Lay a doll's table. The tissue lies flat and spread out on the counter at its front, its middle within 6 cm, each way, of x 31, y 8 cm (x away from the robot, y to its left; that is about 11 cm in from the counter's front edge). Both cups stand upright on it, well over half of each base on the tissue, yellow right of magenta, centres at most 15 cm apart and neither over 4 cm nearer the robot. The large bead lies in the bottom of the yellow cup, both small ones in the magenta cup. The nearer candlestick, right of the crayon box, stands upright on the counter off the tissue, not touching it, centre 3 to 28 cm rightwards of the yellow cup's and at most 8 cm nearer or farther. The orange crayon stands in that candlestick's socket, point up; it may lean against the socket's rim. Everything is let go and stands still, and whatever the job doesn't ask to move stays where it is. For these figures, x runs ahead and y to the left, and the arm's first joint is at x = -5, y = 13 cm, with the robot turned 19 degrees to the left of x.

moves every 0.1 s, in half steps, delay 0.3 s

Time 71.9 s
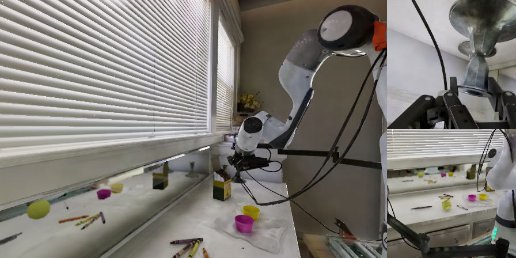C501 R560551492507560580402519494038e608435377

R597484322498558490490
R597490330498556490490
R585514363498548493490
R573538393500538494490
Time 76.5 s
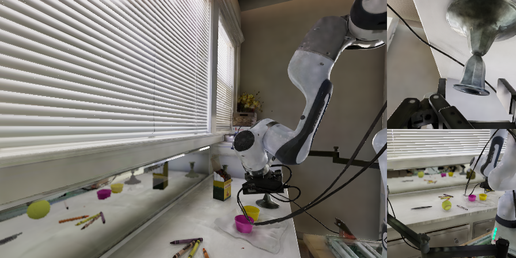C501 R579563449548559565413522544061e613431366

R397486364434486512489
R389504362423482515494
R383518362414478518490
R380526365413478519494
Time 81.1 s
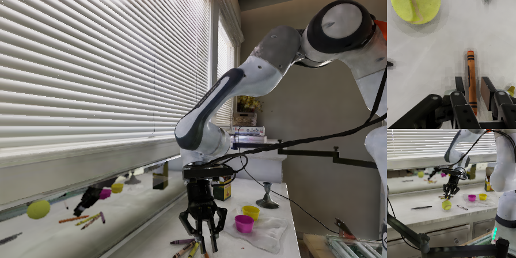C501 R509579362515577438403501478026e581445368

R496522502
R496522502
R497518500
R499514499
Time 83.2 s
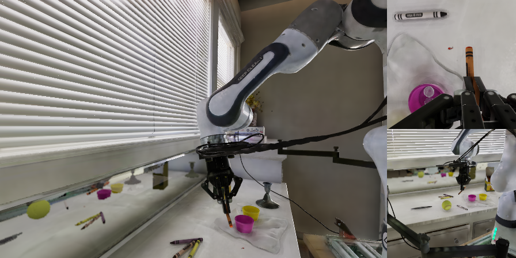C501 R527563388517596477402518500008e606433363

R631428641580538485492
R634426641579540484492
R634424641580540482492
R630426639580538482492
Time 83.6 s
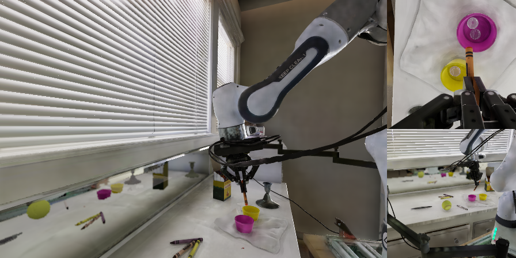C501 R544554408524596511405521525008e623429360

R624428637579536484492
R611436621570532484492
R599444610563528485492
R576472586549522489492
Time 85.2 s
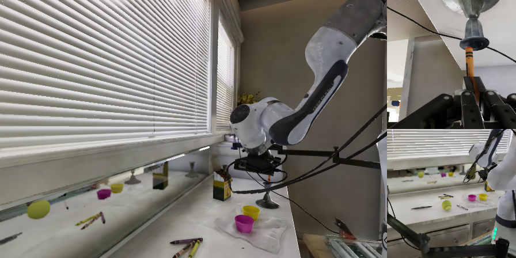C501 R579546444551563558424502565008e625429357

R501496501
hold
hold
hold
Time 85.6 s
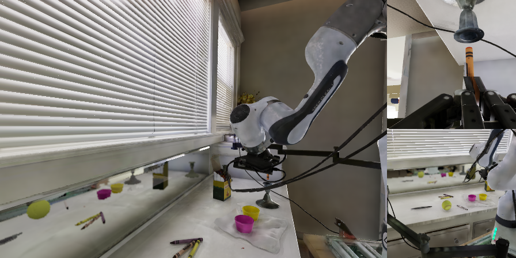C501 R579545447551562560424500565008e625429357

hold
hold
hold
R500512500
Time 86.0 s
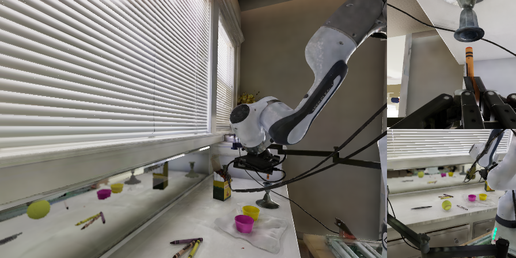C501 R579545447551561560424500565008e625429357

R500522500
R500538500
R497550500
R497554500
R494552500
R494544500
R493534502
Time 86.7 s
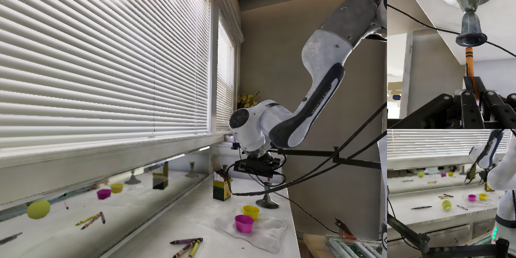C501 R580548447553560561424500565008e622429359

R493524502496498504492
R493518502496498504492
R492512503497498506492
R492512503497498506492
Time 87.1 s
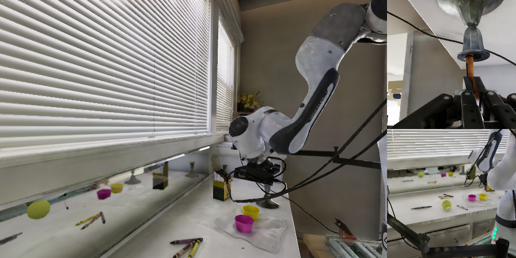C501 R580553446553559561424501565008e618430361

R492510503497498506492
R493512502497500506492
R496510502
R499508501
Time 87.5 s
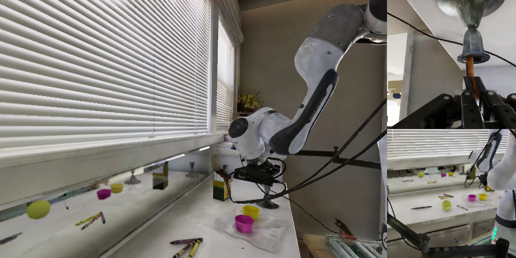C501 R580553446553559561424501565008e618430362

R499504501
hold
hold
hold
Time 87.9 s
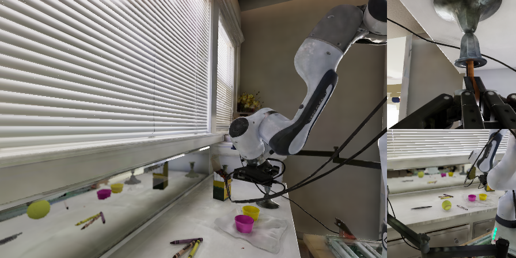C501 R579554447552561560424500565008e618430362

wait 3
R501500499499500499532
R501500499499500499532
R501500499499498499531
R500500497499498499522
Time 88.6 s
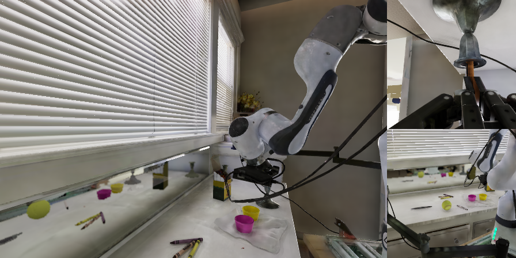C501 R579555447552561560424500565008e617430362

R499500499500498500513
hold
hold
hold
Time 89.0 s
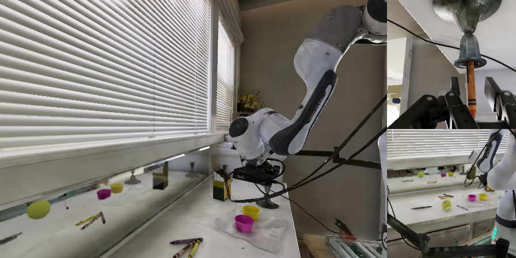C501 R579555447552561560424500565038e617430362

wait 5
R495492490
R488482481
R465458456496500502506
R446434432494502503506
R451396418478498512518
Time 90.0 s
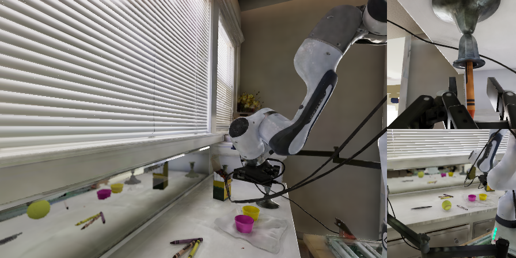C501 R578555447551561561423500564040e618430362

R465366415461492521514
R492344421442484533519
R515332426428480542510
R528332424419476550516
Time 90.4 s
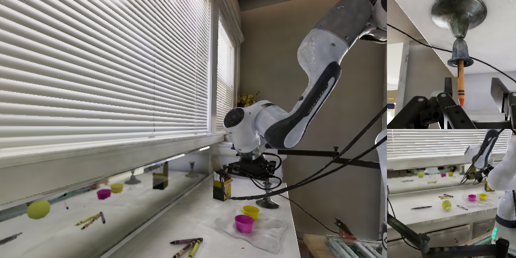C501 R570548439547566558422501562053e623430358

R527340419414472553509
R520360417417472550514
R510374419421472546507
R501398429432476537510
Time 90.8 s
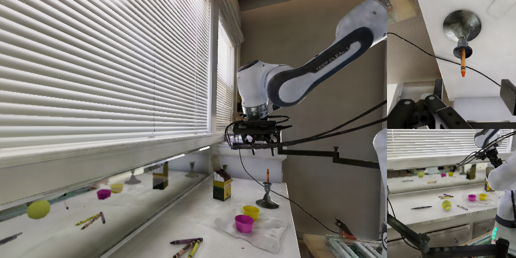C501 R569526431527590534416505553072e648432349

R495414438441480530500
R492436451457486520500
R492452459468490511500
R493466466477494503500
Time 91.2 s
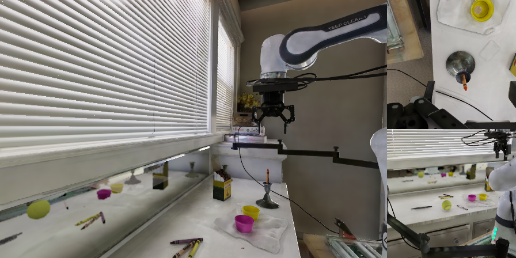C501 R572508423501600501408500540085e666439348

R494476472483496500500
R495482476487498499500
R495486479490500499500
R497488480491500497500
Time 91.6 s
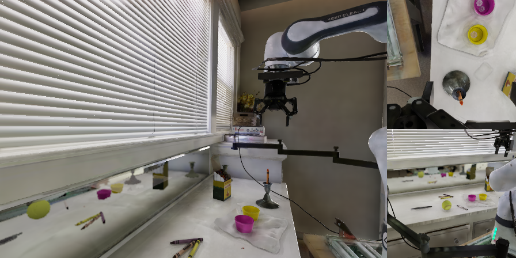C501 R572503420493599489406498535087e668440350

R497488480491500497500
R497488486491500497500
R497490492
R497494497
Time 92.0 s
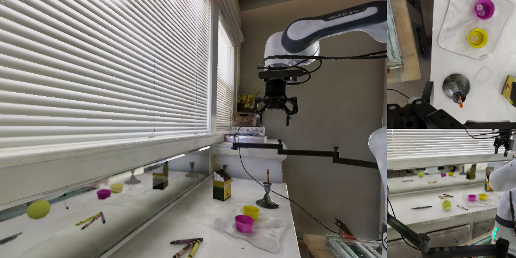C501 R572502418493599486406498535087e668440351

hold
hold
hold
hold
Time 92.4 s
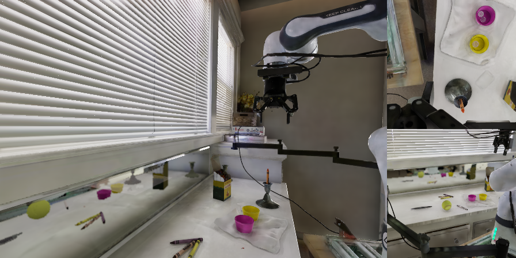C501 R571501417494598483406500535087e667440351

hold
hold
hold
hold
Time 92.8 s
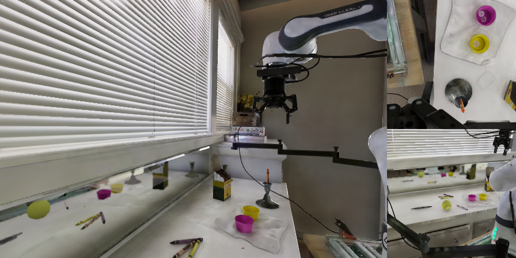C501 R571501417494598483406501535087e666439352

hold
hold
hold
hold
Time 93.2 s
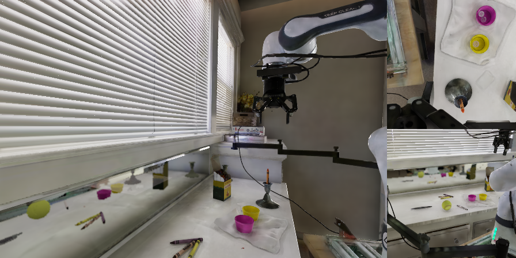C501 R571501417494598483406501535087e666439351

hold
hold
hold
hold
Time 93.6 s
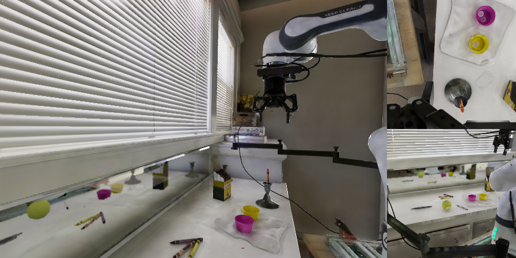C501 R571500417494598483406500535087e667439351

done
